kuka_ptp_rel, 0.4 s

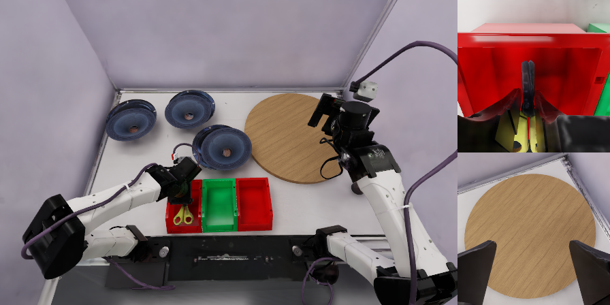R joints 11 58 63 -26 25 15, 329 -309 319, 91 -27 -33, -31 -95 -8, 87. L joints -43 74 40 -43 -12 -44, 165 163 57, 31 -1 -95, 3 -100 2, 15. Camera -112 10 856, 51 -1 -86, -1 -100 0

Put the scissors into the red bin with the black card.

L: PTP_REL {A1 0.06, A2 1.13, A3 -2.45, A4 3.64, A5 0.01, A6 0.06}
L: GRIP(0.0)
